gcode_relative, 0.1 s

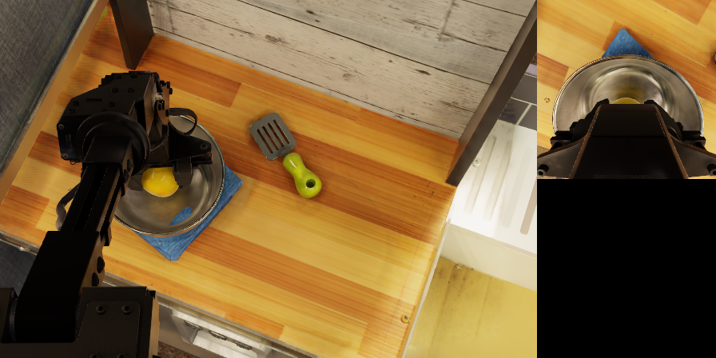R 291 107 39, 1 0 -100, 42 -91 1, 31. Camera 73 -84 768, 32 12 -94, 36 -93 0

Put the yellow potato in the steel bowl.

G91 G1 X-0.2 Y-0.3 Z-0.5 A0.2 B0.0 C0.0 S43.8
